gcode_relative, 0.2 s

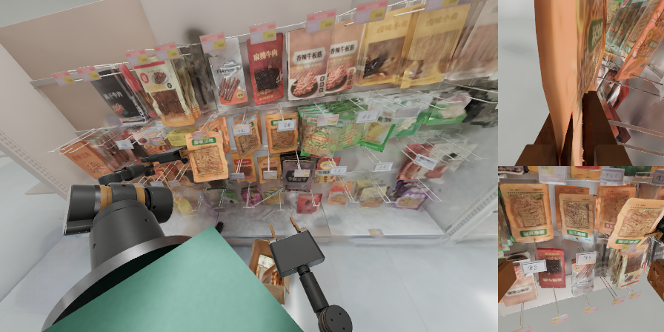R 378 270 800, 45 89 5, -89 46 -1, 72. L 337 793 933, 69 -72 10, 70 62 -37, 4. Base. Head 49 43. Camera 126 40 1356, 45 64 -62, 73 -66 -16

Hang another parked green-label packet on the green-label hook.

T2 G91 G1 X-3.3 Y-2.9 Z-6.4 A0.1 B0.0 C-0.1 S0.8
